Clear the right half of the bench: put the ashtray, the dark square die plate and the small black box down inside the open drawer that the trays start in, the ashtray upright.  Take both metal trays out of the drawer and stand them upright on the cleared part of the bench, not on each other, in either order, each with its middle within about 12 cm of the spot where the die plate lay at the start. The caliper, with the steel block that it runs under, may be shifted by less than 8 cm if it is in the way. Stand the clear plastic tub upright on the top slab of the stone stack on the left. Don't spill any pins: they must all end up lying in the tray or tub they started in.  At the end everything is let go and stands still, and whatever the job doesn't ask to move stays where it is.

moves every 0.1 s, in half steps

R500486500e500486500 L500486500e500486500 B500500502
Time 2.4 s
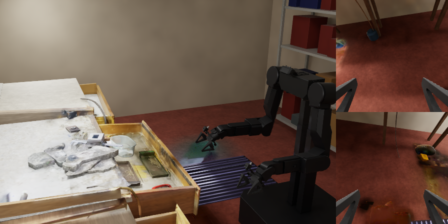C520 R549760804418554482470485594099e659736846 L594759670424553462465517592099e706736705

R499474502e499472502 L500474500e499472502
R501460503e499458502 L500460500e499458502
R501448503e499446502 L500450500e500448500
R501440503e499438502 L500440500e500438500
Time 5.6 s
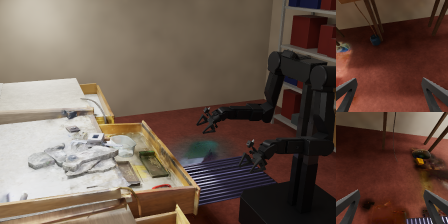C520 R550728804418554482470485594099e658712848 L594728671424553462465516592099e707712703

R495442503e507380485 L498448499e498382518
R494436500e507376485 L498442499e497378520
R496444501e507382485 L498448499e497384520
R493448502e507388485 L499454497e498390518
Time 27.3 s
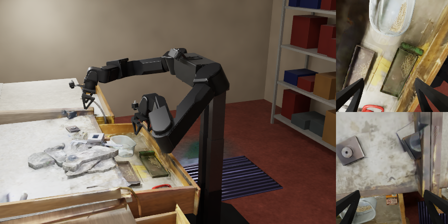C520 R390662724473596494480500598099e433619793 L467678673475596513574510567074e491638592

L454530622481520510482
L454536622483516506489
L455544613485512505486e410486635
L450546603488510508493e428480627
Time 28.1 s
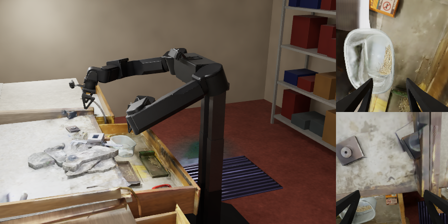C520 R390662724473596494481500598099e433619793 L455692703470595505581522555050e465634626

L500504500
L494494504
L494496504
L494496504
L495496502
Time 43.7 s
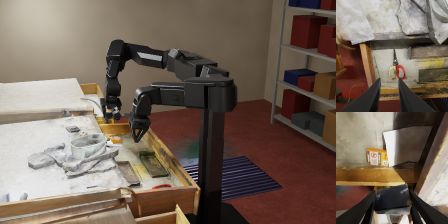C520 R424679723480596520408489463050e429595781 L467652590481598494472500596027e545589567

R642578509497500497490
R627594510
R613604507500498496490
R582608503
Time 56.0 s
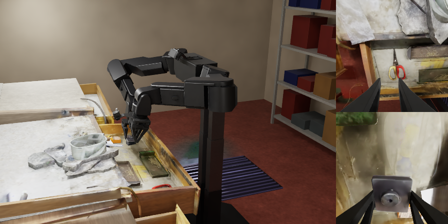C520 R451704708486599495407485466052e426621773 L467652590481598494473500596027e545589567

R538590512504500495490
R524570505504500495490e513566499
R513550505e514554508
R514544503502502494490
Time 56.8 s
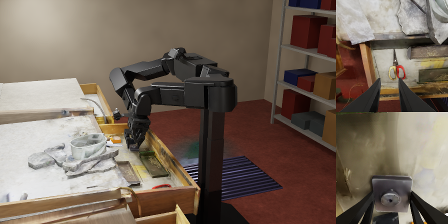C520 R453717709486599496407486466052e427632772 L467652590481598494473500596027e545589567

R515510501
R513508501
R504504500
R503502499
R503502499
hold
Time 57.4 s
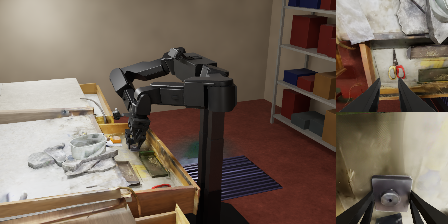C520 R454718709487599496407487465052e428633772 L467652590481598494473500596027e545589567

hold
hold
hold
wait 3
R502502501500500500518
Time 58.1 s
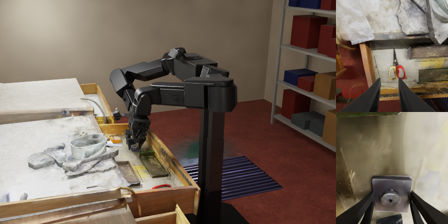C520 R454718709487599496407487465053e428634772 L467652590481598494473500596027e545589567

R502502501500500500518
R501500503500500500515
R507502505
R507502505
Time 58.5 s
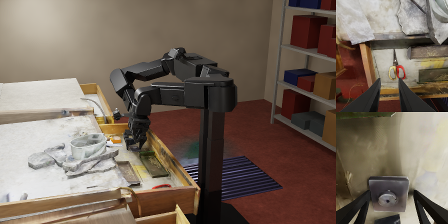C520 R453718708486599496407486466067e428634772 L467652590481598494473500596027e545589567

R507502505
R507502505
R511480506
R512458507
R506414500501504498500
R492378488496510499500
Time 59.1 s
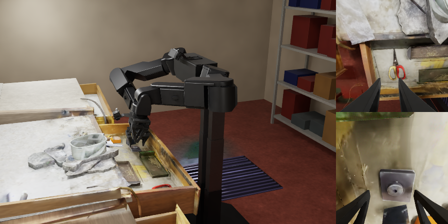C520 R457714710490600501406491466068e427633772 L467652590481598494473500596027e545589567

R451360464492514503500
R434366460495518502500
R407386447495520502500
R392402440496522505500e488404476
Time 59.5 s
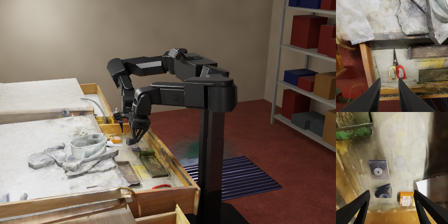C520 R449691704494600500403495477068e425618774 L467652590481598494473500596027e545589567

R370420436500530506505e486412458
R367426433500528506505
R368442437501528503505
R366442436501530503500
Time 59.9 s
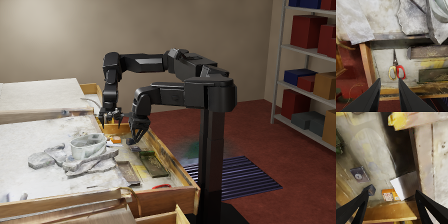C520 R428681693497600504400497494072e423607765 L467652590481598494473500596027e545589567

R363442433499528504500e495438428
R363442433499526504500e499436418
R365452449503522508500
R384466456500520504500
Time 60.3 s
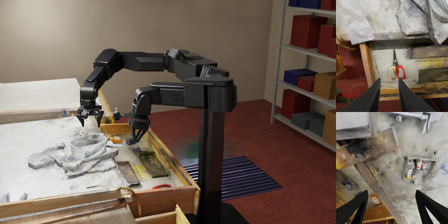C520 R403673678498600505400498509073e422599749 L467652590481598494473500596027e545589567

R422488475501514503500
R447502487499508504500e506480457
R476502495e504478478
R484492509505502504500
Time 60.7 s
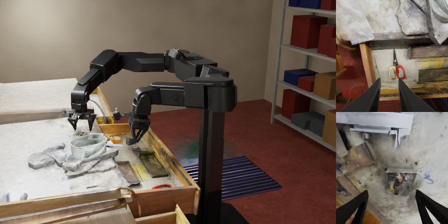C520 R396677676499600505401499513073e423599741 L467652590481598494473500596027e545589567

R487472499
R489474500
R490474498
R492476499
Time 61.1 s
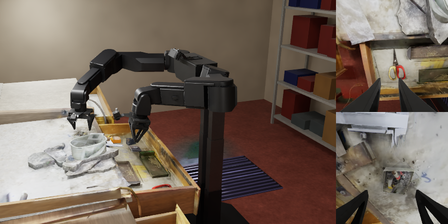C520 R395675676498600505401498514073e423598741 L467652590481598494473500596027e545589567

R494480500
R497492501
R502498501
hold
R498514499500506500500
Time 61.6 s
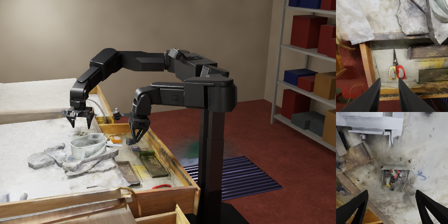C520 R394674675497600505401496515073e423597741 L467652590481598494473500596027e545589567

R494528498499514502500
R496546500500514500500
R500560500501512496500e500522477
R503562503503508497500e501520475
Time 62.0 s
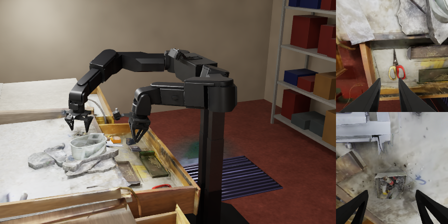C520 R392678675496600503403496523073e423599740 L467652590481598494473500596027e545589567

R504550506505502498500
R502530505
R502524505
R503520503503500499461
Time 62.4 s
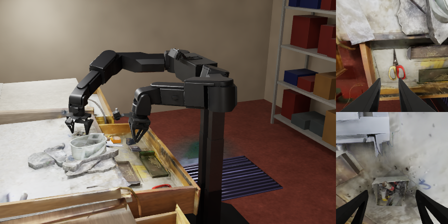C520 R392681675497600503403496524067e423600738 L467652590481598494473500596027e545589567

R505518504503500499461
R506518502503500499474
R507516505503500497492
R507514505
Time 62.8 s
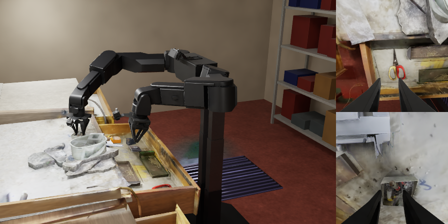C520 R392682675497600504403496524033e423600738 L467652590481598494473500596027e545589567

R506512502
R504510501
R504510501
R504490501
R503470503
R503448499
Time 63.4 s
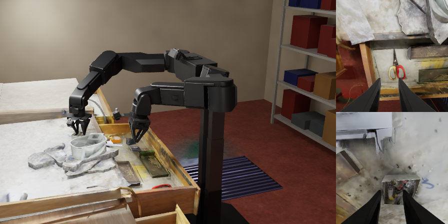C520 R393681676498600507403497524034e423600738 L467652590481598494473500596027e545589567

R500430496
R497440492494498504500
R495464496495500502500e504468506
R501486503e503482503
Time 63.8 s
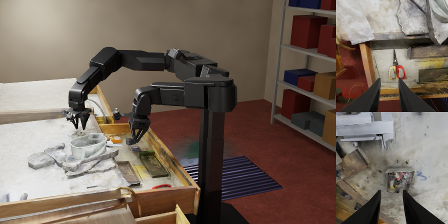C520 R394675675499600505403497524034e423595739 L467652590481598494473500596027e545589567

R499488504
R498486499
R498484499
R498486499
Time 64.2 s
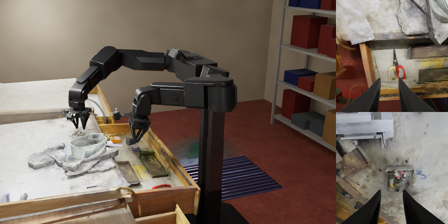C520 R394674675498600505403497524034e423595739 L467652590481598494473500596027e545589567

R497492501
hold
hold
hold
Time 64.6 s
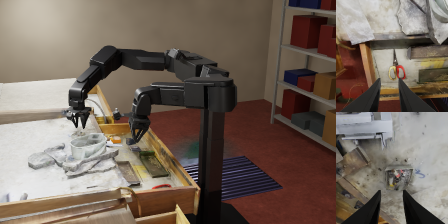C520 R393673675498600505403497524034e424594739 L467652590481598494473500596027e545589567

hold
R501498498500500500515
R501498498500500500515
R501498498500500500526
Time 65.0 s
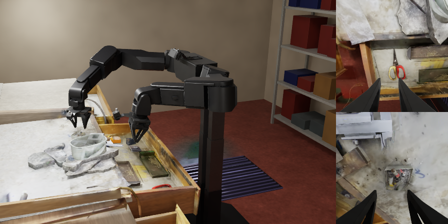C520 R393673675498600505403497524051e424594739 L467652590481598494473500596027e545589567

R501498496500500500519
R501498496500500500521
R501496496500500500512e504486491
R501496496500500500507e504486491
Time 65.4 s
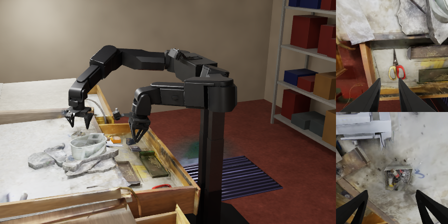C520 R393673675498600505403496525074e424593739 L467652590481598494473500596027e545589567

hold
R504500495
R506502496
R505502498
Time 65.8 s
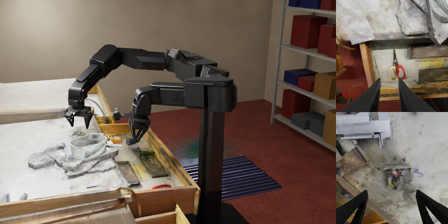C520 R393673675497600505403496524075e424592738 L467652590481598494473500596027e545589567

hold
hold
hold
hold
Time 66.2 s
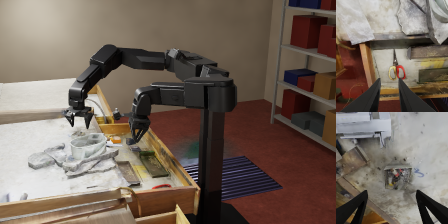C520 R393673675497600505403496524075e424593738 L467652590481598494473500596027e545589567

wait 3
R492514499500502500500
R487532501500504500500
R483548504500508500500
R483562511501508498500
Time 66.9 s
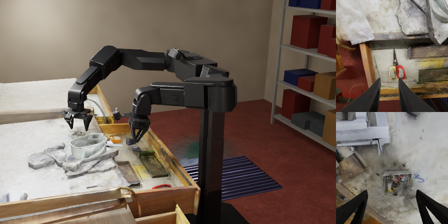C520 R392677674497600503403496526075e424594737 L467652590481598494473500596027e545589567

R488558515503506499500
R492544510
R493524506
R493516508
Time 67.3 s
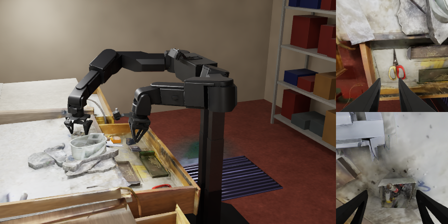C520 R391682674498600503404497527075e423598736 L467652590481598494473500596027e545589567

R493512508
R493512508
R493512508502502501460
R495514509502502501460
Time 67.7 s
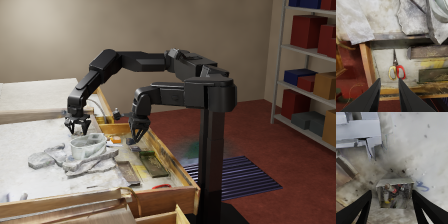C520 R391682675497600504404496527056e423598735 L467652590481598494473500596027e545589567

R498512506503502499473
R498508506503502499485
R500508504501502498485e498512506
R502508505501500498485e497512507
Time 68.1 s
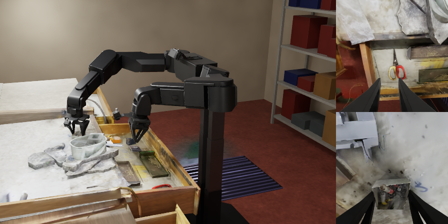C520 R390682675497600504404496527051e423599735 L467652590481598494473500596027e545589567

R503490503
R505470504
R504448501
R501430498
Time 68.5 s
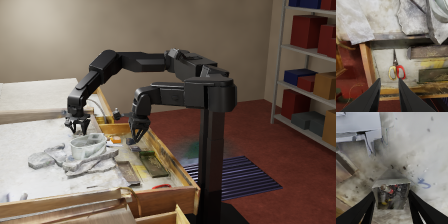C520 R391682676499600507404497527051e423599736 L467652590481598494473500596027e545589567

R494434493495500502490
R494454493494500504490
R501476498
R503482499
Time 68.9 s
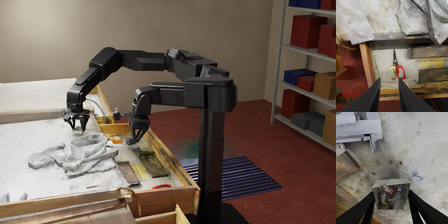C520 R391676675498600506404496528051e423596737 L467652590481598494473500596027e545589567

R498480499
R498480499
R496480499
R499484497
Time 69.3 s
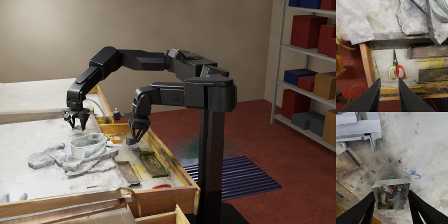C520 R391674676497600505404496528051e424595738 L467652590481598494473500596027e545589567

R501492496
hold
hold
hold
R514490503
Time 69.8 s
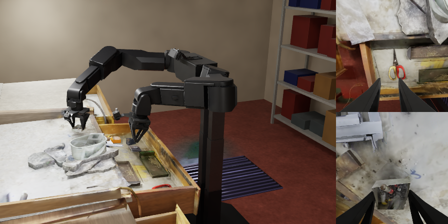C520 R391674675497600505404496528050e424594739 L467652590481598494473500596027e545589567

R529482507
R568480517497494501490
R600486525497492501490
R634496531499486502490
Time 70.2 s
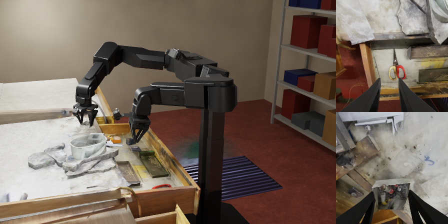C520 R403671679495600503405495530050e424590746 L467652590481598494473500596027e545589567

R646502532499484502490
R650518533499482504490
R643538539499484504490
R626576539502484501490e489558507
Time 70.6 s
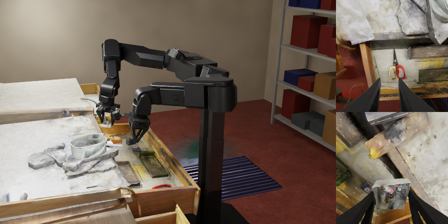C520 R427673684488599499404489524050e424590752 L467652590481598494473500596027e545589567

R611604534500484500490e483592494
R592642528500490494490
R570646524504488495490
R540634517505492498490e497618484
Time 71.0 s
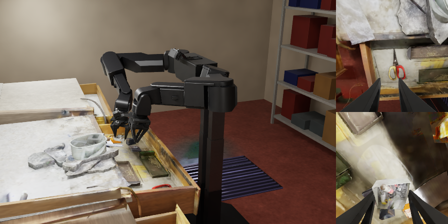C520 R440695688487599495402488517050e422607751 L467652590481598494473500596027e545589567

R527624508503496499490e504620491
R512596507
R499566504
R492544503
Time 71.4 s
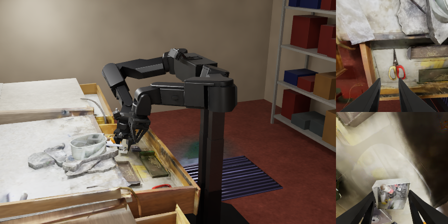C520 R442710688488599495402489518050e422621750 L467652590481598494473500596027e545589567

R499544504e508550507
R511536504e508546507
R512526502
R499512504
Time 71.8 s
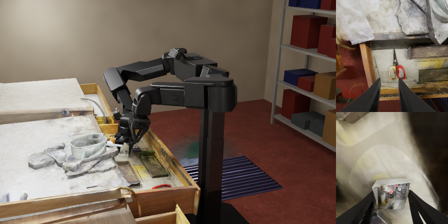C520 R443714688488599495402489516050e423626750 L467652590481598494473500596027e545589567

R497508503
R497508503
R497508503
R497506501
R497506501
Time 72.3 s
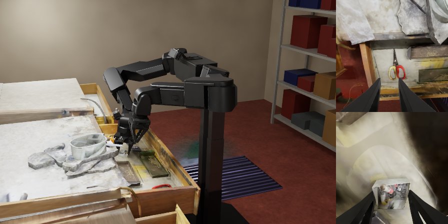C520 R442714688488599495402489516050e423626750 L467652590481598494473500596027e545589567

R499506502
R500506504
R501506503
R501506503
R501506503503500499518
R503506503503500499518
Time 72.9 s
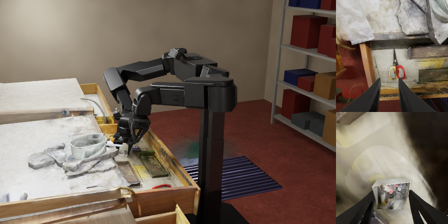C520 R441714688488599496402488517059e423626751 L467652590481598494473500596027e545589567

R503504503502500501515
R508500501
R508498501
R507500503
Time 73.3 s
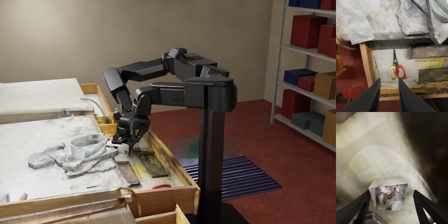C520 R441715689487599496402488518066e423627751 L467652590481598494473500596027e545589567

R506498500
R509474499
R511448498498496499500
R526424461492484499495
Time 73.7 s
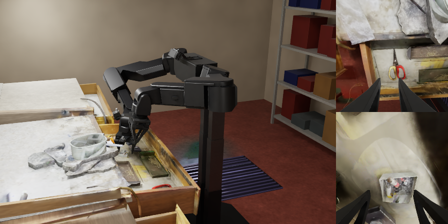C520 R445712689490599498402490515066e423626749 L467652590481598494473500596027e545589567

R530408426487476501495e495468474
R545420387480464501486e499482442
R563438361477454500489
R564456359478454500483
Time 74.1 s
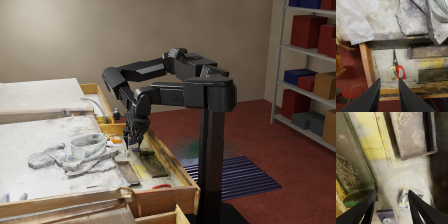C520 R458701671495599486401494489048e424624739 L466652590481598494473500596027e545589567

R546462355477458504489
R534480365482466504486e521510410
R528492369485474505493e529520412
R514516407489490502494
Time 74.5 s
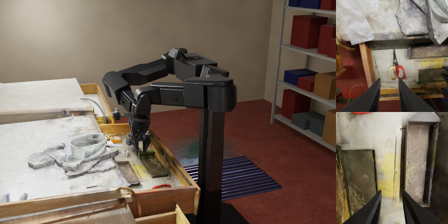C520 R467697649499597475407490466032e427624722 L466652590481598494473500596027e545589567

R505540446
R490528481
R483514494
R489498494
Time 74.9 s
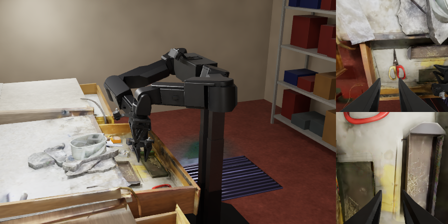C520 R469702643500596473407490465030e430629717 L467652590481598494472500596027e545589567

R492498493
R494496493
R496496494
R497496497
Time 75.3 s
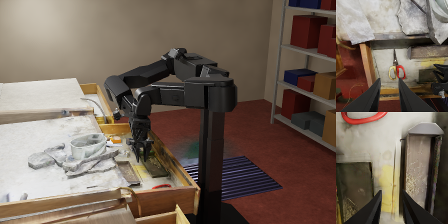C520 R468703642499596473407489465030e430629717 L467652590481598494472500596027e545589567

R497496497
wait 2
R483514494
R467530485
R452546486
R455560489
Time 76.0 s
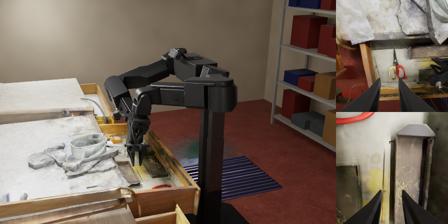C520 R462707638499596471407488465030e430629716 L467652590481598494472500596027e545589567

R477560500504504500500
R490552503e511538500
R502530505e507528505
R507514505
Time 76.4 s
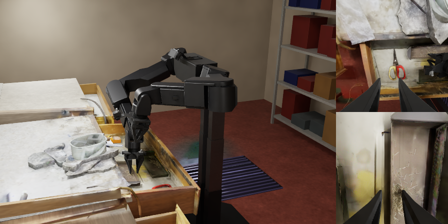C520 R459715639498596473407488465030e432634716 L467652590481598494472500596027e545589567

hold
hold
R502498501501500498469
R502498501501500498469
